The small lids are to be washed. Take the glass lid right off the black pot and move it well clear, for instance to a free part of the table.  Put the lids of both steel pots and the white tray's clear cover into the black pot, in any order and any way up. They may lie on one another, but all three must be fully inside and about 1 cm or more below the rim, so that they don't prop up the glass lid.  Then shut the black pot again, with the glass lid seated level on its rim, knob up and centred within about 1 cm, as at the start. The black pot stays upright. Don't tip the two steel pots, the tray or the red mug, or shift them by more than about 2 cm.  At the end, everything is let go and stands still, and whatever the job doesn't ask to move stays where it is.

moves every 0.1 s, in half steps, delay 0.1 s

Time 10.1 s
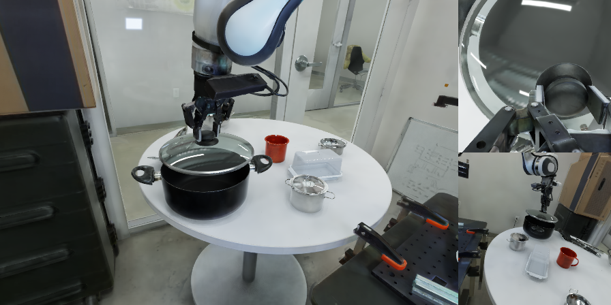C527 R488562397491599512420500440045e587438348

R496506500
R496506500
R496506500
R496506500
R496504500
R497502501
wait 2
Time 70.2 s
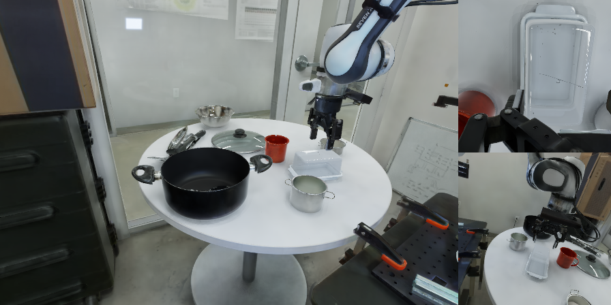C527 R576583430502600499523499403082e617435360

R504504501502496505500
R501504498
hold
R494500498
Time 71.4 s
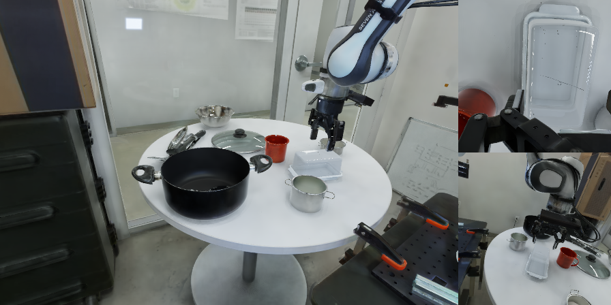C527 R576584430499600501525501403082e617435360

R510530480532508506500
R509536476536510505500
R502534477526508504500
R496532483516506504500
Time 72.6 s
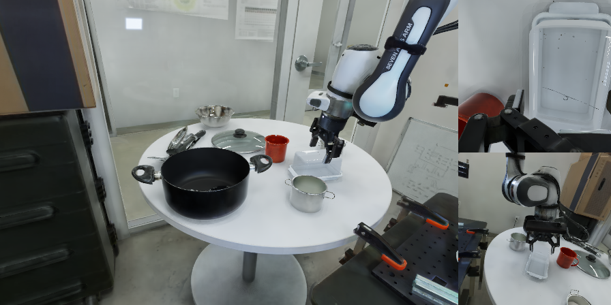C527 R576593431494598521520521404082e612439365

R501516513476500491500
R503516510473500492500
R505518504473498492500
R503520499473498492500
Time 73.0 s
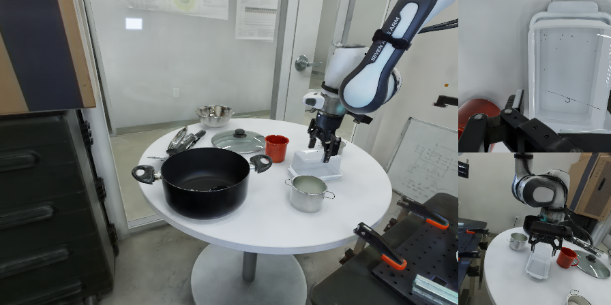C527 R576594432496599511520511403082e616441368

R503516493479498492500
R502512490487500495500
R503508493491500495485
R504506495493500495485
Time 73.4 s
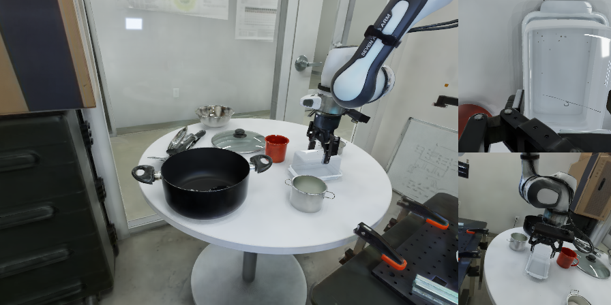C527 R576596431498600503520503402080e618442370

R506504496495500496488
R506504496495500496489
R506504496495500496489
R506504496495500496490
R506504496495500496490
R505504498495498496490
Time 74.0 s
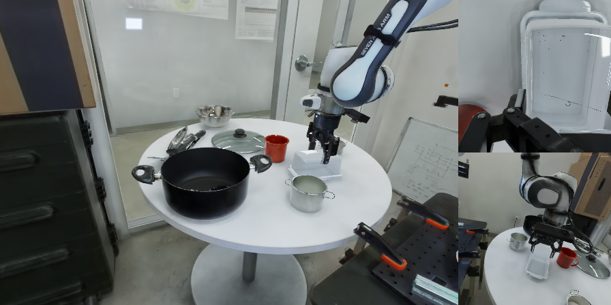C527 R576596431498600502520502402078e618442370

R503506497
R503482497
R501460498
R501432498
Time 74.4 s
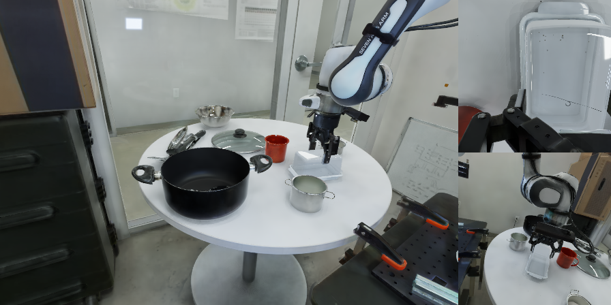C527 R577595430499600500521500402078e618442369

R501404503
R503414508507500498490
R507434505508500497490
R509460499508500497490
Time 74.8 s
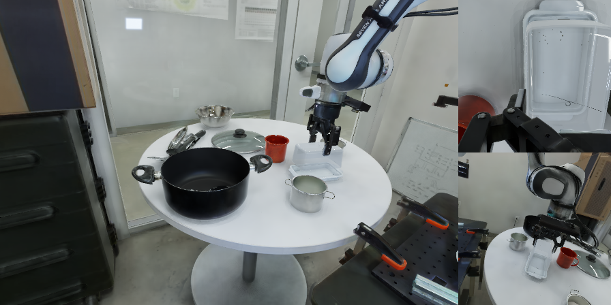C527 R576587431499600498521498402078e619438365

R508478495
R506484496
R505484498
R504482501
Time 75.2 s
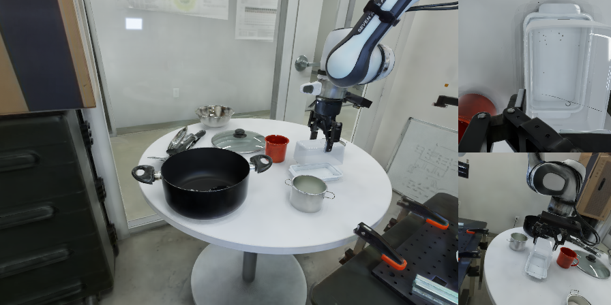C527 R576585430500600498521498402078e619437362

R504484501
R499490502
R497496501
R497502503
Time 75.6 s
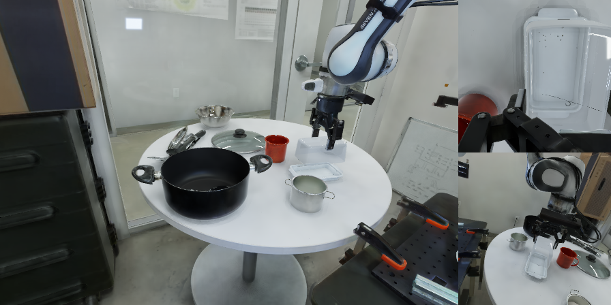C527 R577583430501600500521500402078e618435360

R495504502
R497506503
R497504503
R497504503
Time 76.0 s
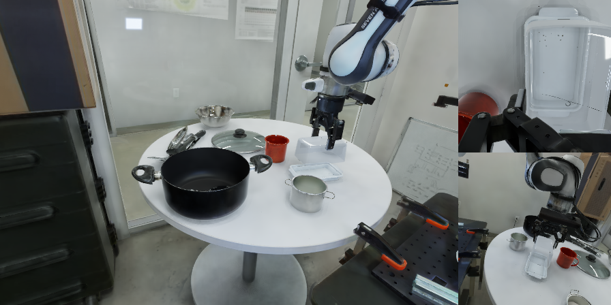C527 R577583430500600501521501402078e618435359

R499504504
R499504504
R499504504
R499504504
R489482500
R482458497
R448430484
R423406472
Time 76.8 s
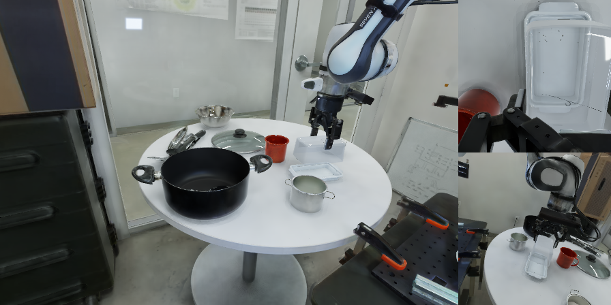C527 R575581430498600501519501402078e618435358

R414408463
R413418458498496493490
R420432457498500493490
R443452465498502493490
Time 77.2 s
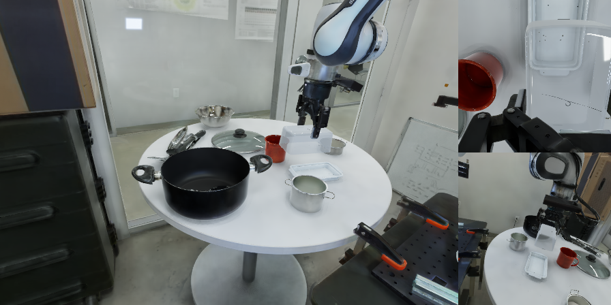C527 R561571426496600502522502402078e614431351

R442458467497504492490
R438462467497504492490
R426460465496504494490
R437464469498504495490
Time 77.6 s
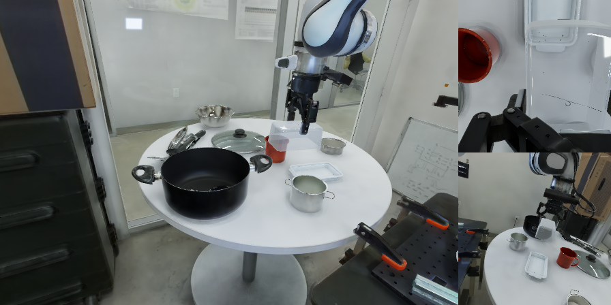C527 R551566422497600502522502402078e612430348

R433464468498504495490
R431464467497504492490
R422464464497504492490
R435468469497504492490
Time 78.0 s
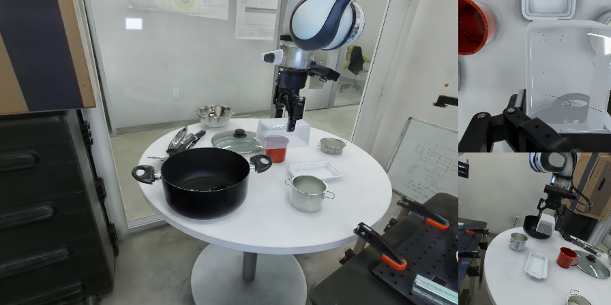C527 R541563418496600501522502402078e609430346

R432472470498502493490
R430476471498502493490
R420476469498502493490
R434480477498502493490
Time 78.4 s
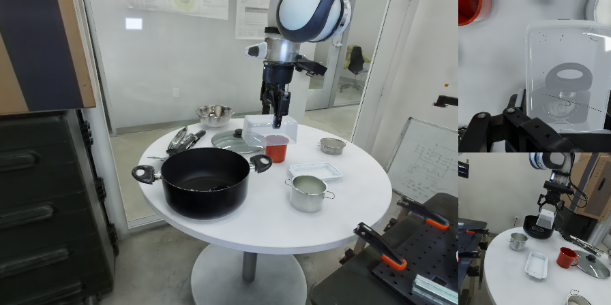C527 R530559413496600501522502402078e607430346

R430482475497502492490
R428482476497504490490
R418480473499504491490
R431484478499502491490
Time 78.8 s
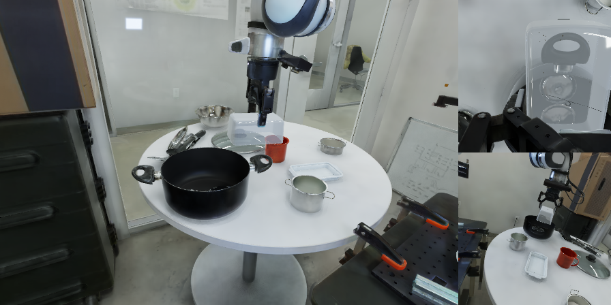C527 R519556409496600501522502402078e605432348

R428484476498502493490
R425484478499502491490
R418484475499504491490
R431486480499504491490
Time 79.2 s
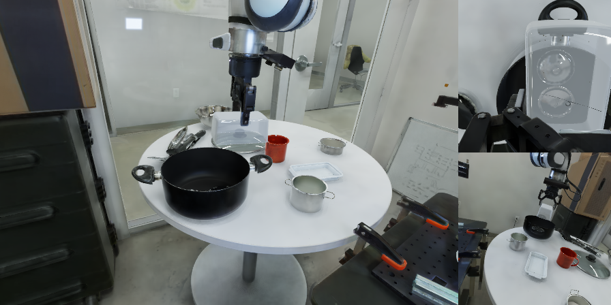C527 R508554405496600500522501402078e602434351

R433506480499504491490
R434526483501502492490
R430540482501502492490
R439564485501504492490
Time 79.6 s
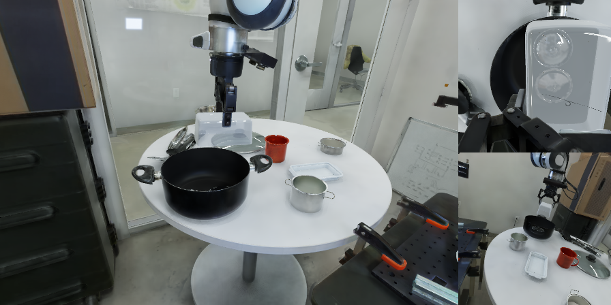C527 R497555400496600500522501402078e597437355

R447580493501504492490
R456590498503504493490
R466574506504504495490
R469576507503504497490
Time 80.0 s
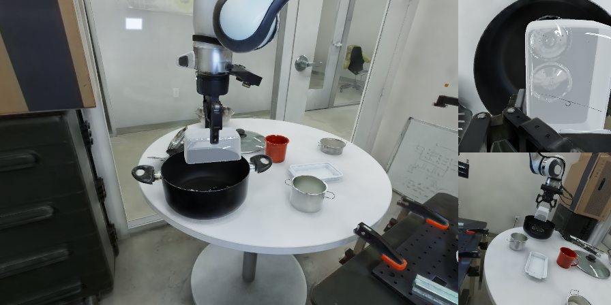C527 R491565397498600498522499402078e591443361

R475580510505502498490
R477588510506502496490
R481572510506502496490
R482570508506502496490
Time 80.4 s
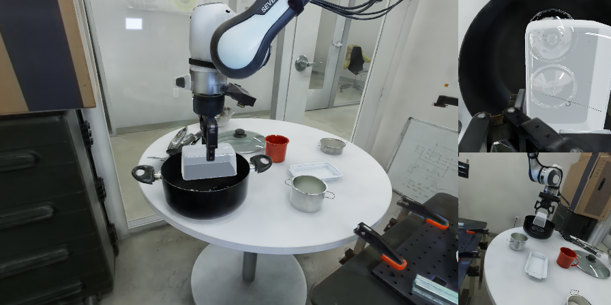C527 R489577396498600498522498402078e586449366

R483562511507504498490
R487558512507504498490
R489546511507502498490
R489540511508502497490
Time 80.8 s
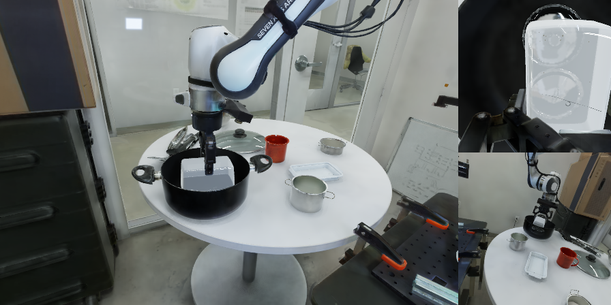C527 R488587396498600497521497402078e583454369

R489532511508502497490
R489528511508502497490
R491522512508502497490
R491520512508502497490
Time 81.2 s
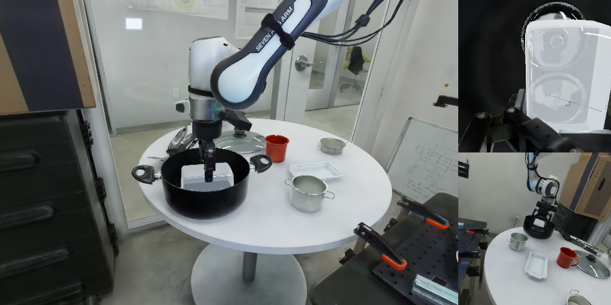C527 R487591396498600497521497402078e581457371

R493520512508502497490
R493520512508502497490
R493522512508502497490
R492518510508502497490
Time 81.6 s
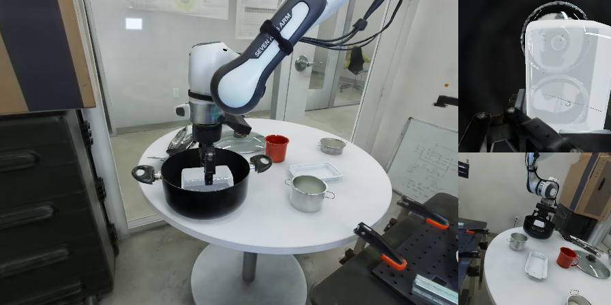C527 R487594396499600497521497402078e580459372

R492514510510502497490
R492508510510502497490
R494504510508502497514
R494502510508502497500
